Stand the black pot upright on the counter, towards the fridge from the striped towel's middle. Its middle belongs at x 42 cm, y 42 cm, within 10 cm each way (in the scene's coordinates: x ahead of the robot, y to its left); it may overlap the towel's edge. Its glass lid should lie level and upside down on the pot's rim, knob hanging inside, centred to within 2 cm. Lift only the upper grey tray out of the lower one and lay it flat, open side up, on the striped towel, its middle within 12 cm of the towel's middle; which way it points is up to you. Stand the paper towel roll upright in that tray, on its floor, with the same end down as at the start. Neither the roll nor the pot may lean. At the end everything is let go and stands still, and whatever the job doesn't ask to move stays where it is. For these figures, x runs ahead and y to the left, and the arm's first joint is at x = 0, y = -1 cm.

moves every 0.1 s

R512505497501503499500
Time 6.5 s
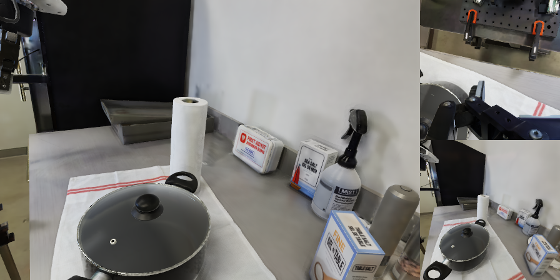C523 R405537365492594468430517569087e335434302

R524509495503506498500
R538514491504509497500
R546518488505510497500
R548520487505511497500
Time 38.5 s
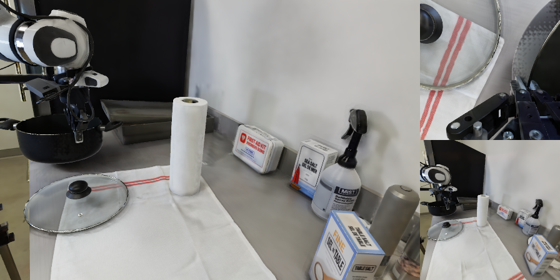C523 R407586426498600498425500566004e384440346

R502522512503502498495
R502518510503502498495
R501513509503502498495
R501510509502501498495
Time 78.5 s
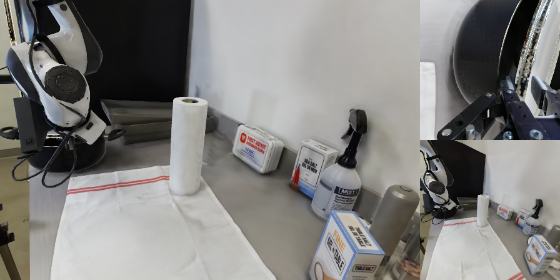C523 R399582426459563566465422552029e383439344

R502491491497500501517
R505488489498500501512
R509480484497500500510
R512473480
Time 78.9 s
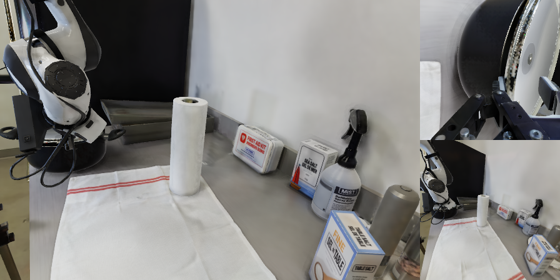C523 R401580423459565564464424554044e381437341

R509457483492500496500
R505443488487500493500
R500442492485501491500
R496446496485501490500
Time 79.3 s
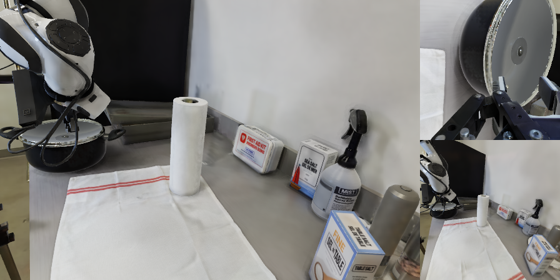C523 R405567421462573557460432561044e373433331

R492464497490501493500
R493482496493501496500
R495497495496501498500
R497504495497501499500
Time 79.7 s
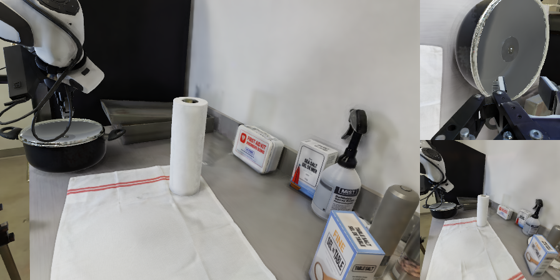C523 R403559420466577553457437564044e365430323

R498506497497501500500
R498504499
R498502500
R499501501
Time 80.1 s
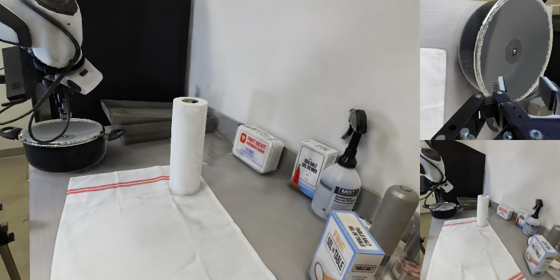C523 R403560419466578552457438566044e365430323

hold
hold
hold
hold
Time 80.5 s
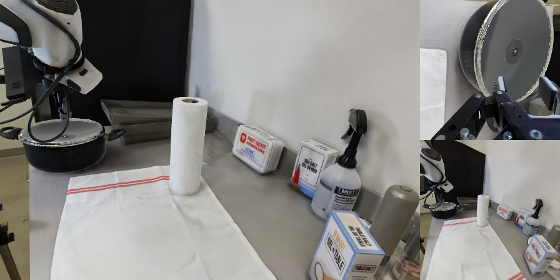C523 R403560419466579552458438566044e365430323

hold
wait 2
R505501514499500496500
R510502527497501493500
R515502540496502490495
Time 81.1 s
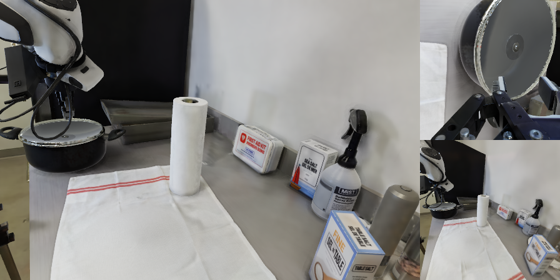C523 R405559422470581551456441567043e365430324

R516504549495502489495
R518506553495502489500
R514507541496502492500
R516508541496502492500
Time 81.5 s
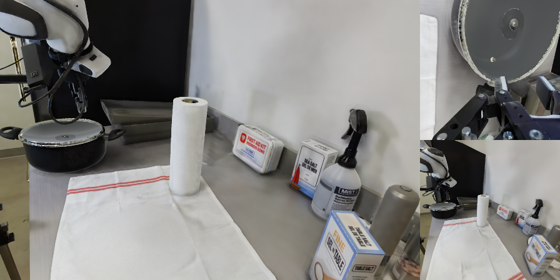C523 R409559435481586548450449570039e368432331

R518509541496503491500
R520508547496503490500
R514507539497502492500
R514509541497502492495
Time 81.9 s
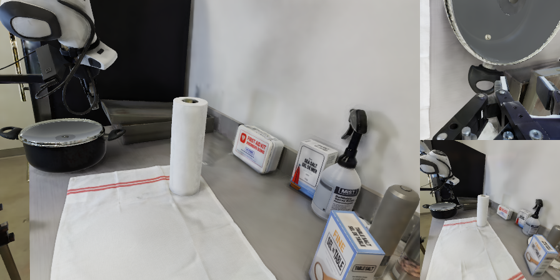C523 R413559445491589545447457573038e370434339

R516510542496503492495
R519510546496503491500
R516510537497503493500
R518512538497503493500
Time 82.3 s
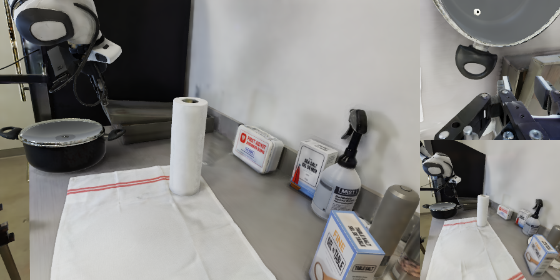C523 R417560457500591542445465576034e373437347

R522513538496503492500
R525514543496503491500
R520513535497502493500
R521516537497502493500
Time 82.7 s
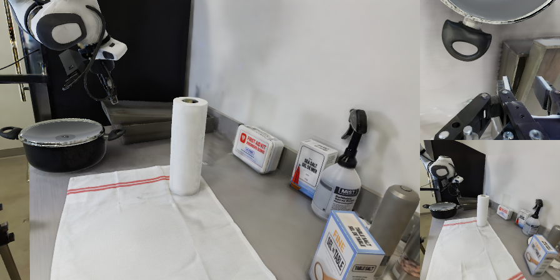C523 R422561467509591540444472578034e373441355

R524517538496503493500
R527518542496503491500
R522517534496502493500
R523520534495502494500
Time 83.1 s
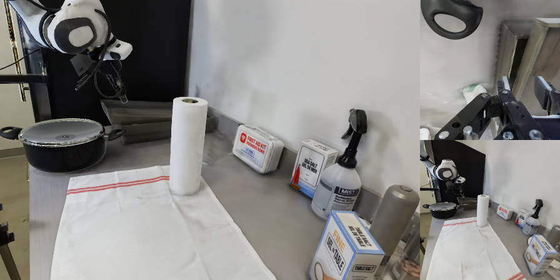C523 R427563478517591538443478579034e372447364

R525522535495502494500
R529523538494503493500
R524521530494502494500
R525523531494502494500
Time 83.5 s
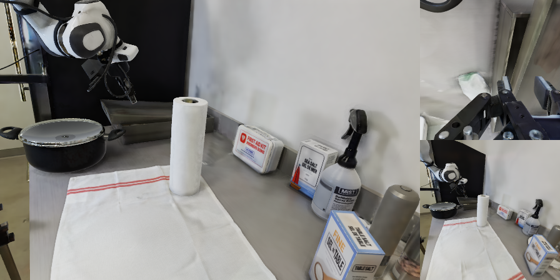C523 R432566488525590536443483580034e371455373

R526525532494502494500e505540534
R530526535493503494500e507547535
R526524527494502495500
R527525528494503495500
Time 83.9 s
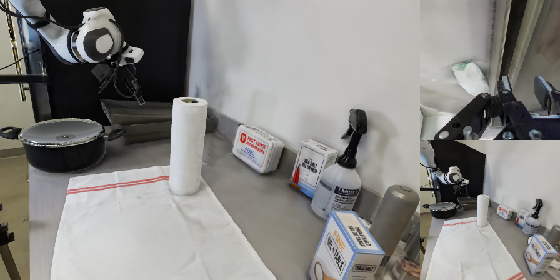C523 R438569497531589534443489582034e371464381

R526526526494502495500
R526525526494503495500
R524524523494502496500
R520523519494502497500
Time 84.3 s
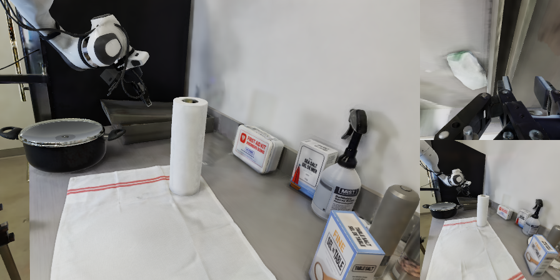C523 R443572505536588532444493582034e372474387

R518521514495502497500
R517519511495502498500
R516518507495502498500
R515517504495502499500
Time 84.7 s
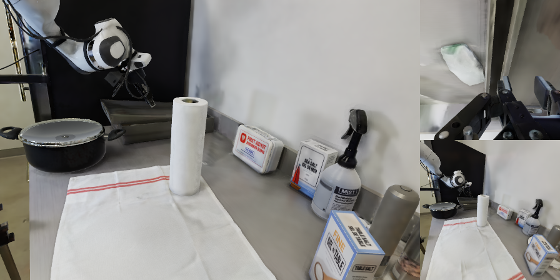C523 R445574510539587531444496583034e373481390

R514517503496502499500
R514518501496502500500
R514518501495502500500
R513517498495502501500
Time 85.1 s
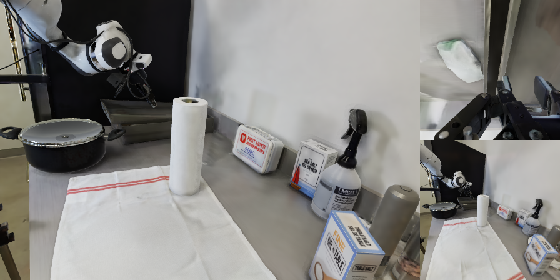C523 R447575513541586530444498583034e373485392

R512516496496502501500
R511515493496502501500
R510515491496502501500
R509514491496502502500
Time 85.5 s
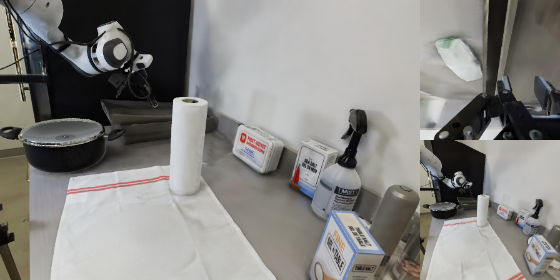C523 R447576514542586530444498583034e374487392

R509514490496502502500
R508512492497501502500
R505509495
R501505499
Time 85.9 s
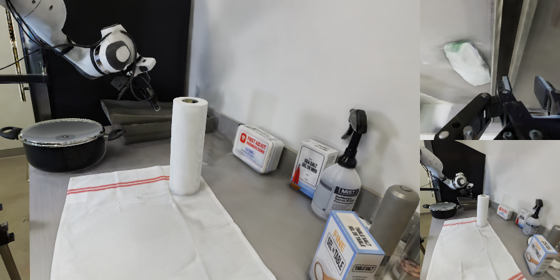C523 R450579511542587526446500584034e375488392

R497502501
R496499502
R497499501
hold
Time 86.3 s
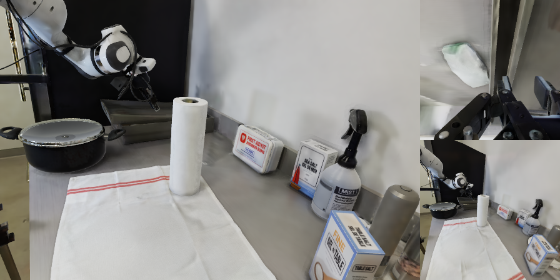C523 R449579512541587526446500584034e375489392

hold
hold
hold
hold
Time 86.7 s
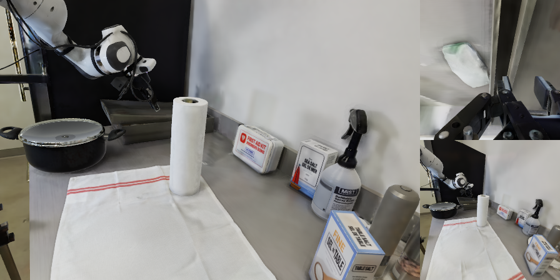C523 R450579512541588526446500584034e376489392

hold
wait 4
R505509501500501500500
R511519502500502500500
R516530505
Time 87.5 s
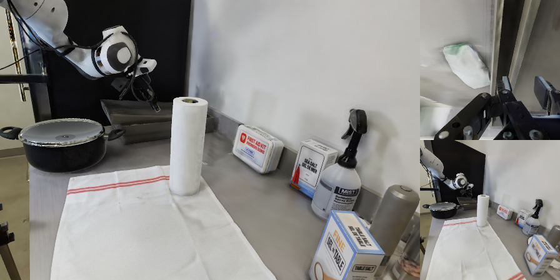C523 R451581511540588526446500584034e376490393

R519538510
R519540514
R517539517
R512528516
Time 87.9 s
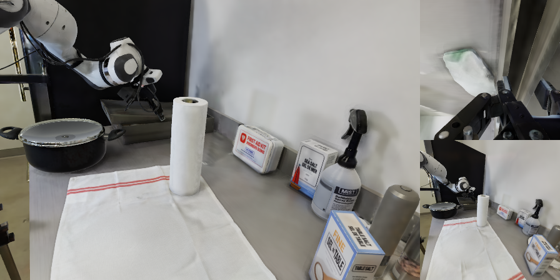C523 R456590512540588524446501584034e381500393

R506517514
R501509511
R498509507
R497508505501501500466
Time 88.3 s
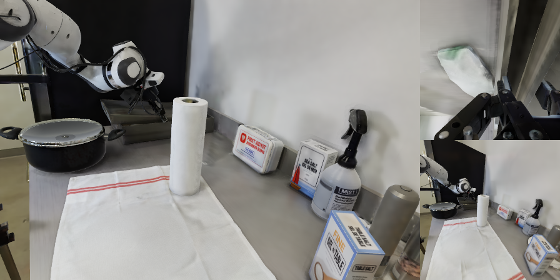C523 R458592514541588526446501584032e383506393

R497508504501501500466
R497509503500501500469
R498507502500501500479
R501504500500501500488
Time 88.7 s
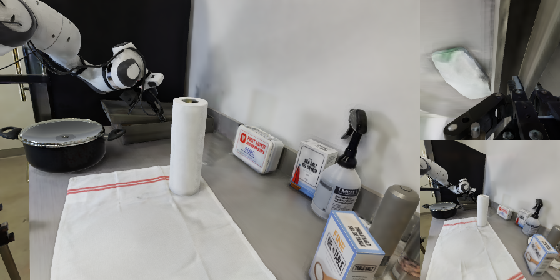C523 R457593516541588526446499584010e383508393

R501504498499501500489
R500504497499501500489
R500504497499501500489
R500504497
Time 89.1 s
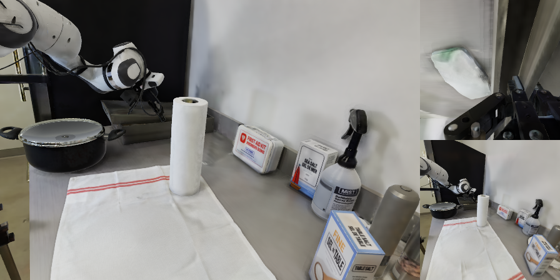C523 R457593516540588526447499584010e383509393

R500504497
R500504497
R500504497
R500492496
R501479495
R501463494
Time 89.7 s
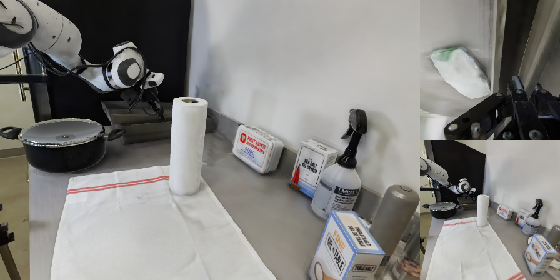C523 R457592516540588527447499585009e383508393

R501449492
R499431488499500499491
R498414487
R497424487
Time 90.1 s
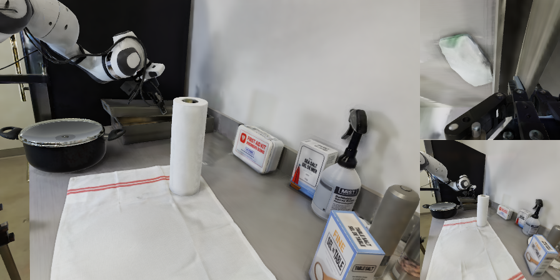C523 R458581515541588525447500585009e382500393

R495416485
R494413482501498499491
R495428483
R494423477501497498491
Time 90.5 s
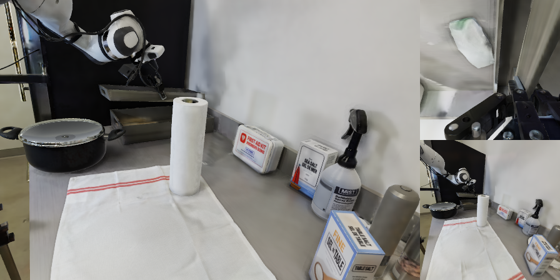C523 R457565513540588526447500585009e379488391

R493418471501497497491
R494431474501497497491
R492425468502496497491
R491421461503495497491
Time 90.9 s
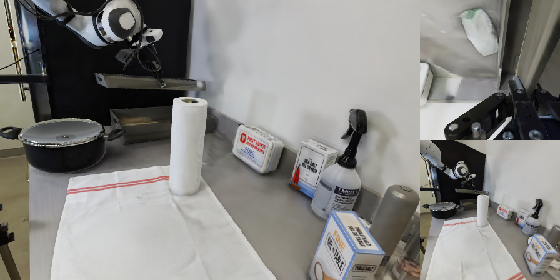C523 R457551508542587525446502584009e376475387

R492435467503496497491
R491429462504495497491
R490425459505494497491e487431447
R490438466505494497491e490442453
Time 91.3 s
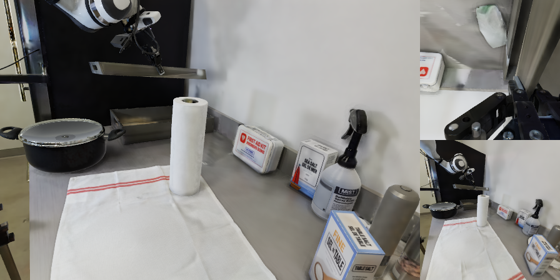C523 R457537500543587525444503583009e374463380

R490440468506494497491
R488445472506494498491
R487456481506494498491
R487464487506495498491
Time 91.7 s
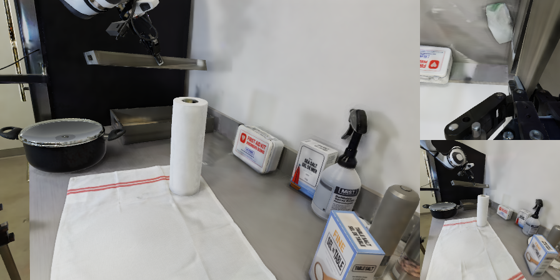C523 R457529493543586526443503582009e372454373

R489470493506496498491
R491474496506496498491
R493474498506496498491
R495473499506496497491
